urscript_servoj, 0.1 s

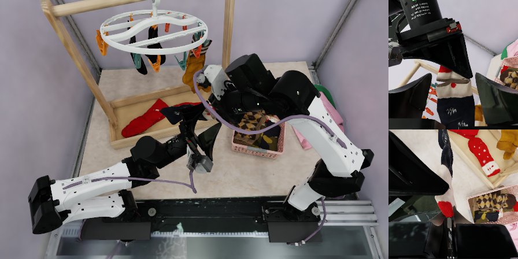R joints 54 91 126 -81 -3 -6, 200 -29 379, 34 60 -73, 87 -49 1, 3. L joints -64 57 38 37 3 66, 189 -9 394, 39 -87 31, -26 -43 -87, 83. Camera -158 16 955, 48 4 -88, 0 -100 -4
servoj([0.9429, 1.5946, 2.1918, -1.4077, -0.0538, -0.1074]) # right
rq_move(246) # right
servoj([-1.1172, 0.9890, 0.6710, 0.6407, 0.0447, 1.1435]) # left
rq_move(13) # left

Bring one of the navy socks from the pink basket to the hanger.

rq_move(255) # right
servoj([-1.1215, 0.9888, 0.6550, 0.6609, 0.0387, 1.1486]) # left
rq_move(12) # left
